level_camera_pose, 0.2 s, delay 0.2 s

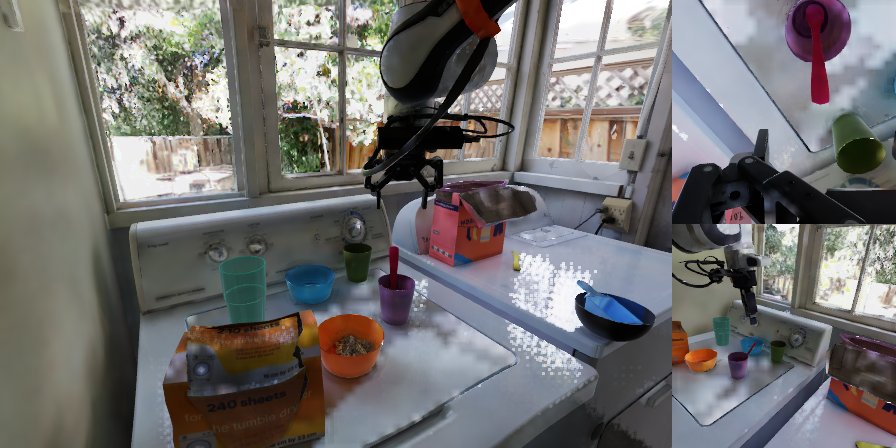R 132 162 646, 2 98 18, -100 1 7, 88. Camera 396, 0 29 96, 100 1 0
R533540411502598518400501507088

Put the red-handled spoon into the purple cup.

R532541411501599515400500506088
